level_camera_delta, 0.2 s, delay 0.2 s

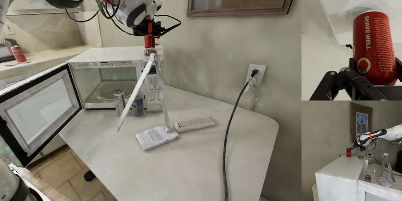R -13 117 996, 7 63 77, -99 -2 11, 65. Camera 519, -3 50 87, 100 5 0

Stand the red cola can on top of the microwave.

R504510493499504499523
